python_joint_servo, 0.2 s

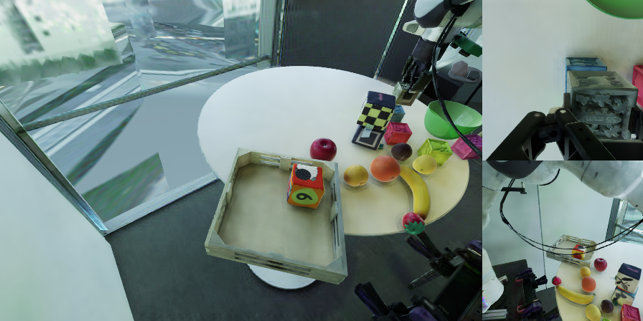R joints -23 43 -13 -82 10 123 -78, 603 -395 120, 0 0 -100, -72 70 0, 50. Camera 315 448 518, 58 -38 -72, -55 -84 0
arm.servo_j([-0.409, 0.746, -0.229, -1.436, 0.181, 2.149, -1.367])
arm.gripper.move(0.050)

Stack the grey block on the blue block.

arm.servo_j([-0.411, 0.753, -0.227, -1.424, 0.182, 2.144, -1.369])
arm.gripper.move(0.010)
